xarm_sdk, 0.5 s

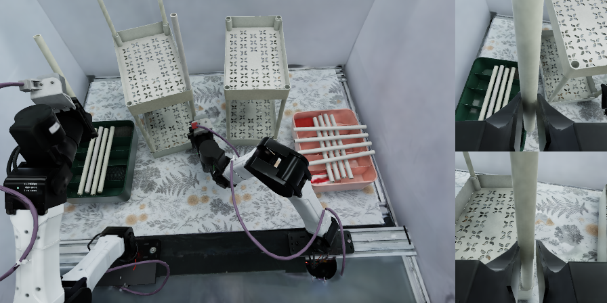R 399 82 126, 96 28 5, 28 -96 0, 14. L 247 319 395, 95 14 -28, 16 -99 2, 14. Camera -173 -25 929, 49 0 -87, -4 -100 -2
right.set_servo_cartesian([398.7, 82.3, 125.7, -1.7, -86.9, -161.9])
right.set_gripper_position(136)
left.set_servo_cartesian([247.2, 318.5, 395.3, 175.2, -73.6, 13.6])
left.set_gripper_position(134)

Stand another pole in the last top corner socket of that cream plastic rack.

right.set_servo_cartesian([398.0, 83.3, 127.6, -4.4, -86.5, -159.2])
right.set_gripper_position(0)
left.set_servo_cartesian([321.4, 262.0, 445.3, -7.0, -86.8, 177.9])
left.set_gripper_position(0)
